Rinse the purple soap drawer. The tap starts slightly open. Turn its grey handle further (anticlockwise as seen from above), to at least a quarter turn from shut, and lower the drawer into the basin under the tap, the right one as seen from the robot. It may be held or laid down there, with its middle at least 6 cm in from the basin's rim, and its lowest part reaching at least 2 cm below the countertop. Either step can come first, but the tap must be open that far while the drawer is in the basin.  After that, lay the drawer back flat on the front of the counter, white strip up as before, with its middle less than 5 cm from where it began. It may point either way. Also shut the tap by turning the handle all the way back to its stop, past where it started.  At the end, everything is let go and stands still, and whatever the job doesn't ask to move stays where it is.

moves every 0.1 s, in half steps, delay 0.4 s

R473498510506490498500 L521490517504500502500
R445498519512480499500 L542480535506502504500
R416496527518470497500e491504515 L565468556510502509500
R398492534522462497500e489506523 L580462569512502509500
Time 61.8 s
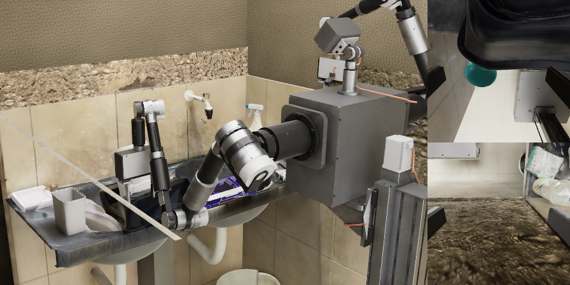C518 R616620756498600499440500580082e647509681 L441675649499600501578500563083e471674611

R384492533522458499493 L588460575514504509500
R384492535522460497493 L590460577513504511500
R384494535524460495494e464516528 L594466578515504513500
R384494537524458495500e472514536 L593474580515504513500
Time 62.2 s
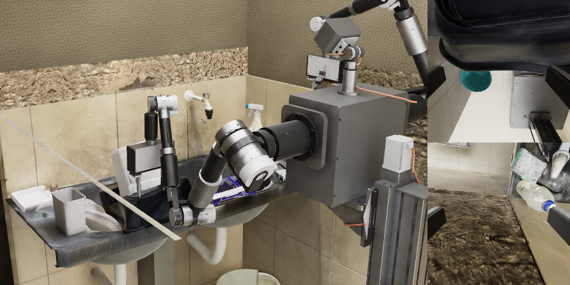C518 R601617763498599511425492566082e644510683 L453669660494600508578500563082e478672618

R380494533522458497495 L595484580515502511500e535494524
R382496535524458497500 L595492580515502511500e527496518
R382496533524458495495e462522538 L593500580515504515491
R384496533522458495500e469524548 L595506580515502515491
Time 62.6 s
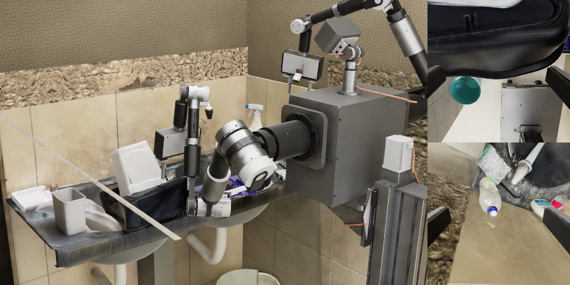C518 R577614772495596529409484538073e637513687 L471661677485597520578499562083e488670627

R380496533520458497495 L596510578515502515482
R382496533522458497500 L596510578515502515484e507490512
R382498531524458497495 L588510571515502513482e497484516
R382496533524460497500e467536558 L576508565513502513486
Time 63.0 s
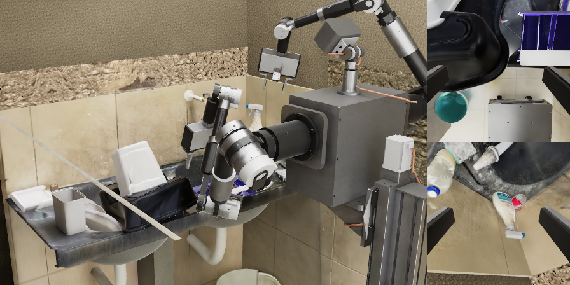C518 R550610782486588545401483501066e628518694 L493660697475591534579499562070e496669632

R382498533522460497495e472542570 L557508545508502508490
R380498531520458497500 L538506528506500506493
R390500528520462497500 L519504511e488488507
R400502524518466497500 L506504500e478488505
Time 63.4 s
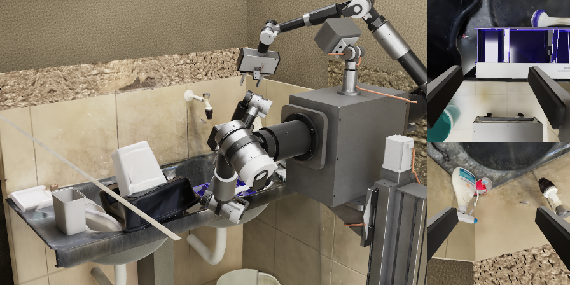C518 R529608789475580554405489472061e621525701 L509662711468584543579498561050e499668634

R427504514512474497500e483540551
R450506505506484500500e493530546 L500502496
R474508498502492502500 L502504496
R488510493 L502504498
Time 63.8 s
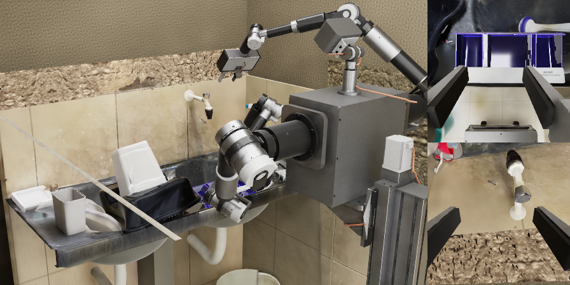C518 R505605797460571558417499444058e615533713 L514662715466582546579498561044e501666636

R492506494 Le492496502
R494506492
R494508492
R492504492
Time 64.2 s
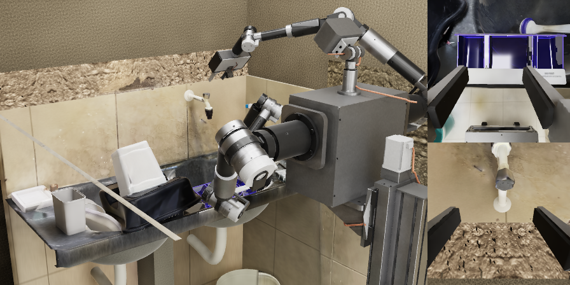C518 R501605799457570557420500440058e613537718 L514662715466582546579499561044e499665636

R496504494
R498502498
hold
hold
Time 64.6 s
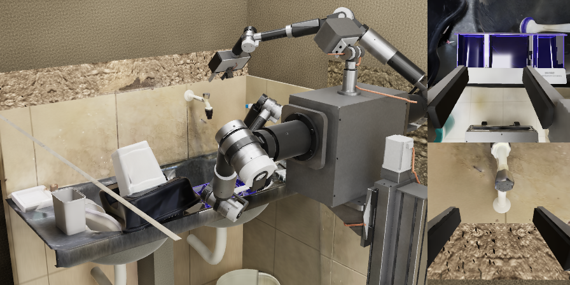C518 R501605799457570557420500440058e613538718 L514662715466582546579499561044e498665636

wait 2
R487524509492502500500 L488528505502500502500
R473546520484506499500 L477554509506500504500
R464566526478508499500 L465580510508500506500
R462570526476508499500 L461594512510500509500
R469562522484504499500 L459598510508500508500
R473552520492502500500 L461594510508500508500e500558430
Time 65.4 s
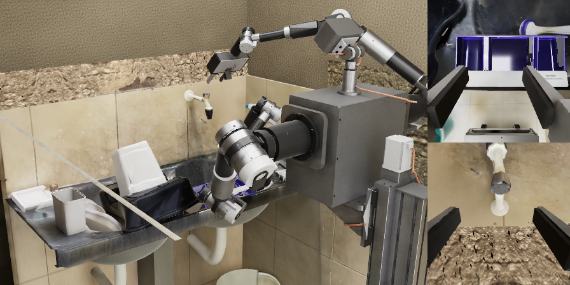C518 R498609800458573554419497442058e609544721 L512667716465581548579499561044e495668632

R481542517496502500492e471570514 L470572506506500506500e522554441
R483536513498500500492 L484556501502500502500
R490520505 L490524501
R498506502 L496508500e510508493
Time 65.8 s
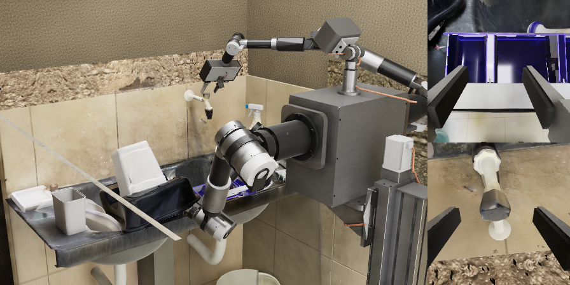C518 R491622806461579547417491446056e600563729 L503687720460574554579499561044e490678620

Le512506497
hold
hold
hold
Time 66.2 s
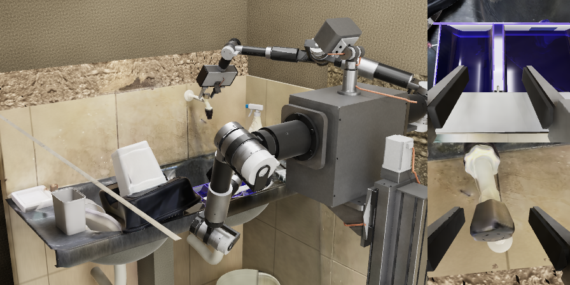C518 R490626808461580546417491445051e597570730 L501692720459573555579499561044e492683614

R502496504502502500494 L493516512
R503490510502504502494 L486530525502498502500
R504494506500502502487 L482534525e525512491
R502498502500500500487 L483532523e531514492
R502500502500500500487 L487528517
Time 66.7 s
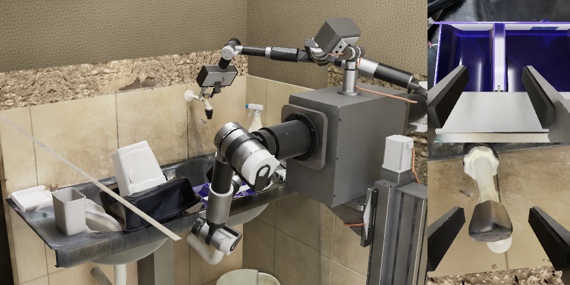C518 R490625808461580547416491446047e597570730 L501694722459572555579499561044e494684613

R500500500500500500487 L487522513
R500498500504488494487 L494512508500500500494
R498500498507476490487 L498504502498500500494e520508497
R500500500511458485494 L500500500500500500487e524508495
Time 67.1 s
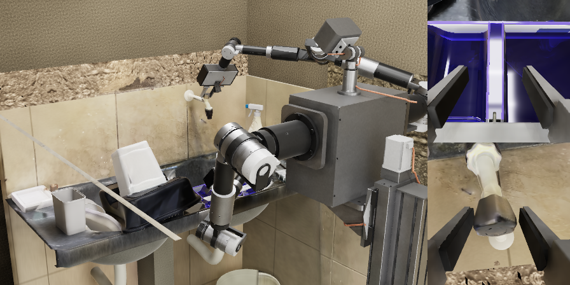C518 R490625809461579547416491447030e597569730 L497700726458572555579499561044e496685613

R500500500517448479494 L504502500500500498487
R500500500519444479494 L500502500500500500487
R500498500519442481504e517506523 L500500500500500500487
R500498500519440483500e518504527 L500500498500500500487
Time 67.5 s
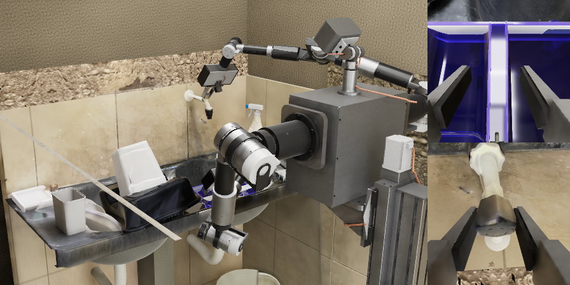C518 R491625808459580544426499433026e599569731 L496701727458572555579500561032e497686612

R498500498521438483500 L500500500500500500489
R500500500525438483500 L498474502500500500490e513496511
R500500498525438485504 L496446506500500500494e511488523
R502500500525438487500 L498444506500500498494
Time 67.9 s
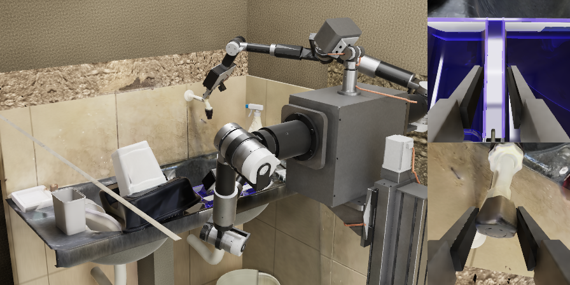C518 R491625808453581535466520408028e602569736 L496701727458572555579499561018e499686613

R500500500525440489500 L498450506502500500494
R500500500524446493504 L500472504502500500504
R500500500522452495500 L502492502
R502500500514466497500
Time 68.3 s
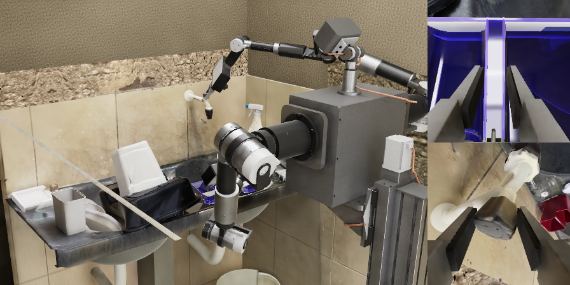C518 R491625808447580527512539409031e606569740 L496693727458573554579500561018e500685615

R500500500510478499500
R502500500506490498500 Le490496503
Le490496503
hold
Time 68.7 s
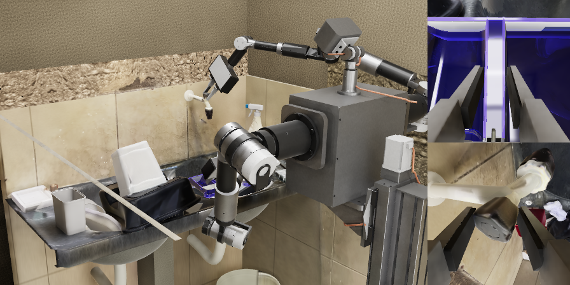C518 R491625808442579521537549421032e608570743 L496691728458573555579500561018e500683617

hold
hold
hold
L492500528500504500500
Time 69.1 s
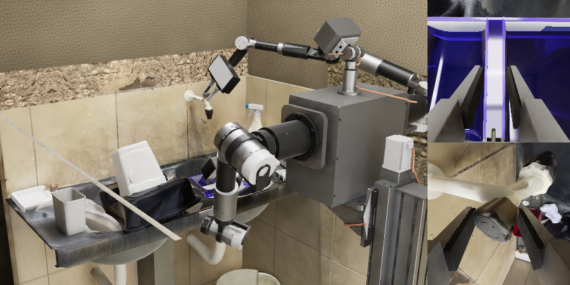C518 R491625808442579521540550424032e609570744 L496691728458573555579499561018e498682618

L485498553500508500500
L476494575502512502500
L473492589502514502500
L470492592500514500500
L472490595502516500500e459440548
L470490594502516502500e457436546
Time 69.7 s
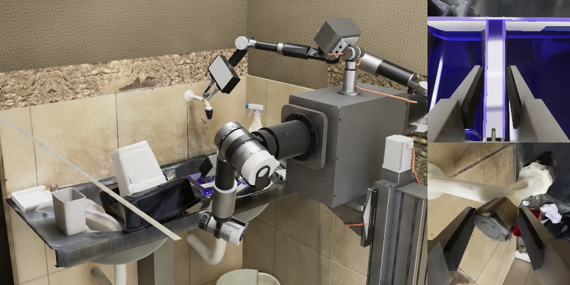C518 R491625808442579521540550424032e609570744 L493691740462572558584500555018e495677623

L466490592502514504500
L470492592502514502500
L472492593502514500500
L475506583504512498500e482430541
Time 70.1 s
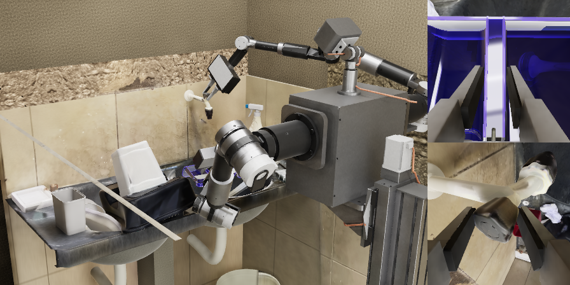C518 R491625808442579521540550424032e609570744 L487690760469571563590500544018e491666632

L480518573504512496500e484436535
L481536547504508496500
L484548529504504494500
L495554516504502492500
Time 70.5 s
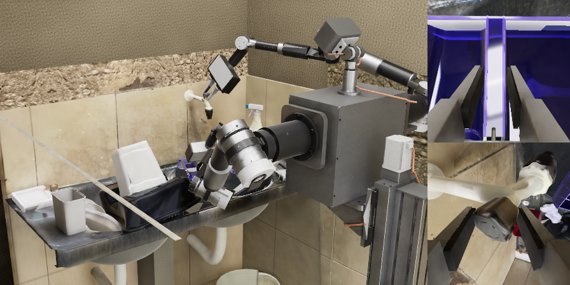C518 R491625808442579521540550424032e609570744 L483692779477570568594497534018e488655640

L498552508505500490500
L500554506505500490500e494502498
L500554506504502492500e496500500
L496546504502502494500
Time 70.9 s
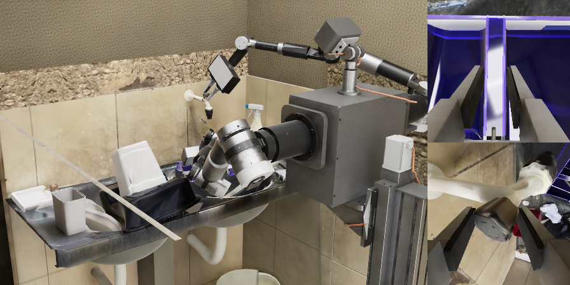C518 R491625808442579521540550424032e609570744 L481702785483569571595492531018e488650643

L498538502502500494500
L498520502
L500506500
hold
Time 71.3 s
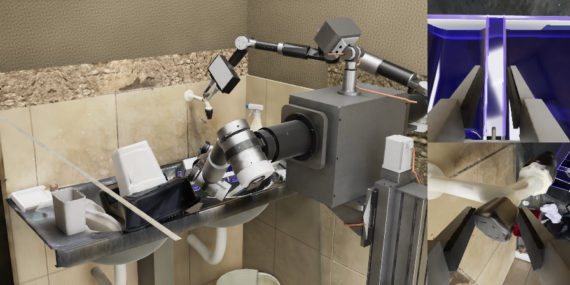C518 R491625808442579521540550424032e609570744 L480711786487567573594486530018e488651642

hold
hold
hold
L500500492
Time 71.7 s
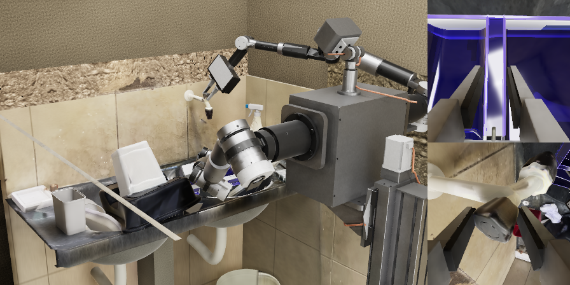C518 R491625808442579521540550424032e609570744 L481714786488567573594484530018e488652642

L503500484
L505500482
L503502480
L503500478
L505500478
L505472480496498504500
L505444482492498508500
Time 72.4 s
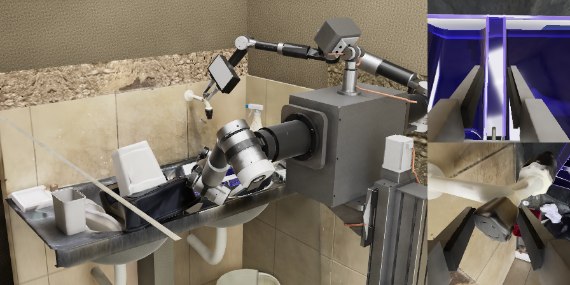C518 R491625808442579521540550424032e609570744 L482713783488567573594484530018e487656639

L505422486491498512500
L505414488491498514500
R500498500496508500500 L512416471491494512500
R500498500490520501500 L517422451491492510500
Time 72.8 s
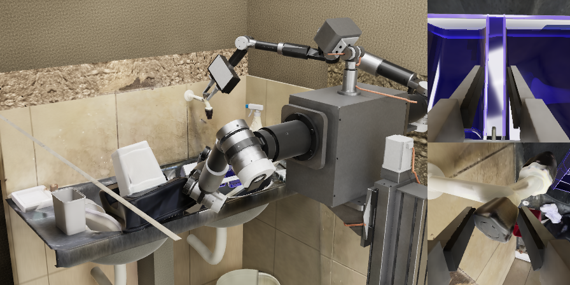C518 R491625808442579521540550424032e608570743 L482706778484570570594489532018e484657637

R498500500484536505500 L525456421496486506500
R500500502480548505500 L528486399500482502500
R500500500478552507500 L535506388500482500500e519582445
R498500498477554509500 L535506388500480500500e535582446
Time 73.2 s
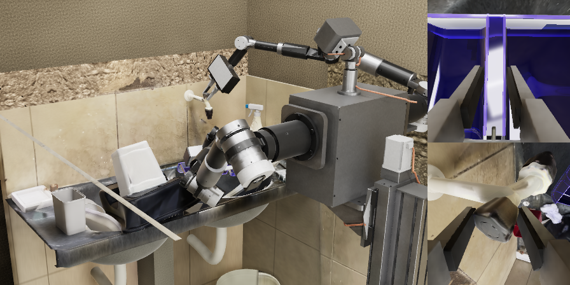C518 R491625808444579523532547417032e607570742 L485689769475572564593499538018e482658635

R500500500477556511500 L539510386500480498500
R498498500477556513500 L537508388500482498500
R500500500479554513500 L530520404500484500500
R498500500481554515504 L525534421500486500500e549560449
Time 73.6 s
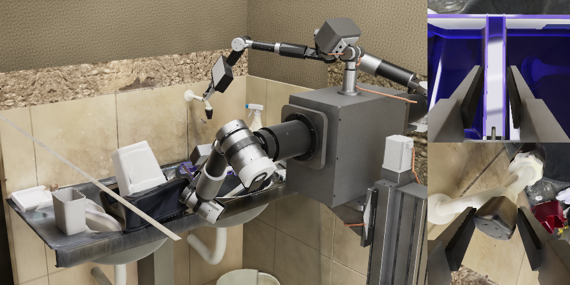C518 R491625808449581531493532405030e604569739 L491689746464572559585500552018e484669627

R500500500483556517500 L517546457500494500500e549552455
R500500500483556517504 L511556487
R500498500483554519500e489510489 L500544496
R498498500483554521504e490510491 L498528498
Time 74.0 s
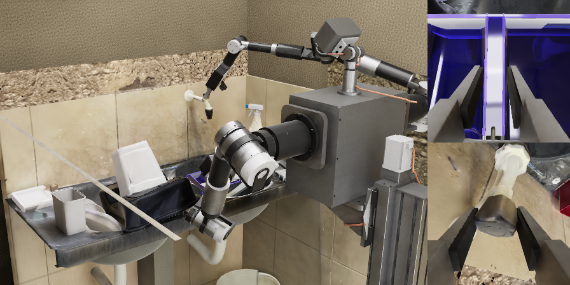C518 R491625809455581538451513414027e601569735 L496693727457572555579500561018e490679618

R498502498485550521500 L500512500e529514490
R500500500489548521500 Le533514492
R502498502491538517500 L504502498
R502500500493530514500
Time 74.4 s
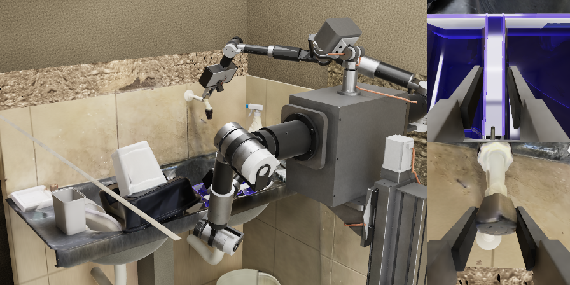C518 R490625809460580545423497436026e599570732 L497701726458572555579500561018e495685613

R500500500493528512500
R500500500493526512500
R500500500495524514500e500502500 Le516506497
R500500500495524514500 Le518506497
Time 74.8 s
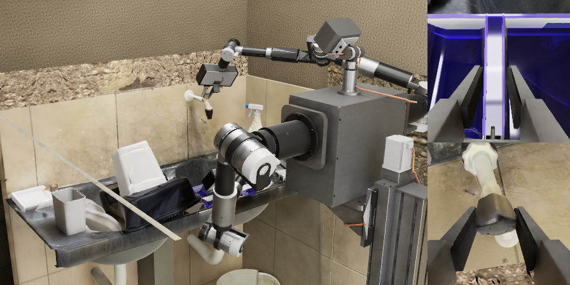C518 R490625809464578551409483462027e597571730 L497701726458572555579500561018e498686612

R502500500493526514504
R500500500493526514500
R500500500495522514500
R500500500495520512500e500502502
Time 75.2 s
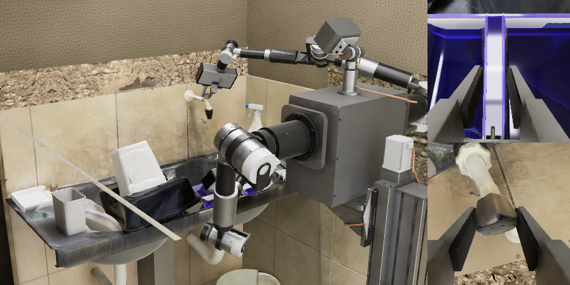C518 R490624809466576555406476475028e596571729 L497701726458572555579500561018e499687612

R502500502498514508516 L500502500500500500525
R498502498496510508516 L500502500500500500524
R502502500500500500506 L500500500500500500508
hold
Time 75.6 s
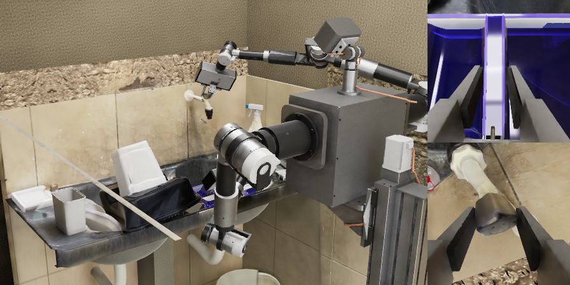C518 R491624809468575558406468490035e595572728 L496701726458572555579500561027e500687611

hold
hold
hold
hold
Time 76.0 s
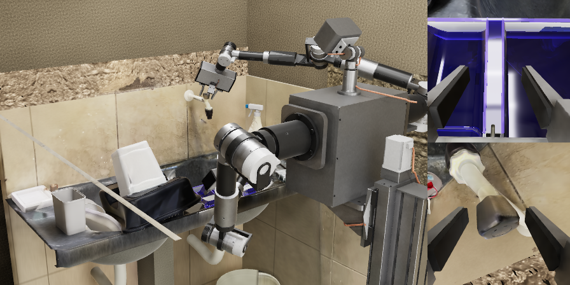C518 R491625809468575557406466493045e596572729 L496701726458572555579500562042e500687611

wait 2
R509478485 L507478490
R518456469 L517458479
R524430461 L528442474498500498500
R527422457 L530434468
R522434467 L540424466496502496500
R516450475 L546418465492502494500
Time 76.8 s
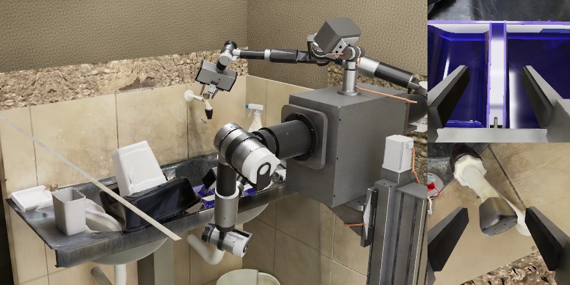C518 R492621806468575557406466493045e599566729 L498697724458572555579499562042e501686612

R507474486 L548416469494502494500
R502492496e505506512 L546420471494502494500
Re503512516 L535442478494500494500
L523460487e494472532
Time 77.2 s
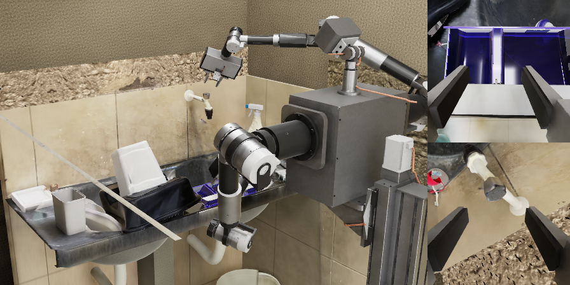C518 R497608798468575558406466493045e605554728 L506682716460576551579500562042e506684618

L510480495e483482517
L500492500
hold
hold
